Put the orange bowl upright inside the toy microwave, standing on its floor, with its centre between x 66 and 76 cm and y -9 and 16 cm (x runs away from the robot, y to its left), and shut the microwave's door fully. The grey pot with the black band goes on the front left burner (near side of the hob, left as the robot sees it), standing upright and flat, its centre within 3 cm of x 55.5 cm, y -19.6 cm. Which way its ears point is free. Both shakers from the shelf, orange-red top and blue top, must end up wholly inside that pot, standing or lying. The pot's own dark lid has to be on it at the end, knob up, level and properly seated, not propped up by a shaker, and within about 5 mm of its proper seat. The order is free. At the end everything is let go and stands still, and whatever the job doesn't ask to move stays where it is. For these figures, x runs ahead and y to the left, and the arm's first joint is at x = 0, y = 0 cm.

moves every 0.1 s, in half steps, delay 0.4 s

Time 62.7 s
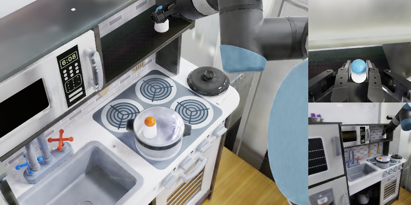C547 R505629434448565556573500568029

R519480479
R519480479
R522480478
R522480478
R519480479
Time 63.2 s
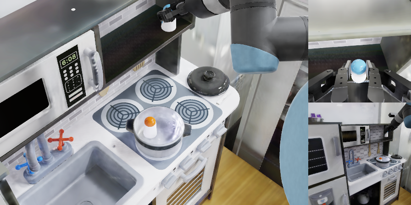C547 R509625430448565556573500568029

R519480479
R513488485
R507494492
hold
hold
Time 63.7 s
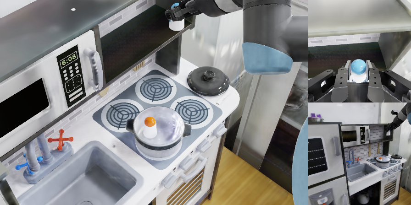C547 R513621425448564556573500568029

R495522490499498497490
R483586463495496496490
R466662422492492491490
R458714381489490488490
R459716354488488486490
R471684356489490488490
